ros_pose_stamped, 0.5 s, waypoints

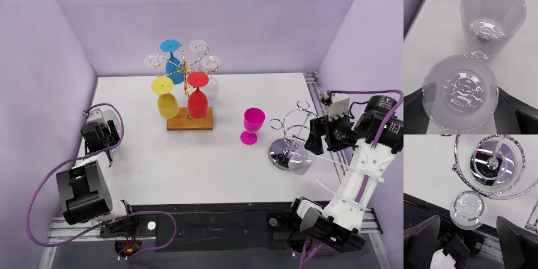R 168 -323 310, 59 28 -76, 34 -94 -8, 72. L 349 432 88, 82 30 -49, 34 -94 -1, 67. Camera -204 25 954, 53 0 -84, -2 -100 -2
right_pose: {position: {x: 0.1679, y: -0.3226, z: 0.3096}, orientation: {x: -0.926, y: -0.148, z: -0.334, w: 0.096}}
right_gripper: {position: 0.0718}
left_pose: {position: {x: 0.3489, y: 0.4319, z: 0.0884}, orientation: {x: -0.850, y: -0.149, z: -0.498, w: 0.091}}
left_gripper: {position: 0.0675}

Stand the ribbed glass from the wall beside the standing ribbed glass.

right_pose: {position: {x: 0.1749, y: -0.3191, z: 0.2951}, orientation: {x: -0.923, y: -0.167, z: -0.325, w: 0.118}}
right_gripper: {position: 0.0725}
left_pose: {position: {x: 0.3480, y: 0.4309, z: 0.0865}, orientation: {x: -0.850, y: -0.148, z: -0.498, w: 0.090}}
left_gripper: {position: 0.0904}
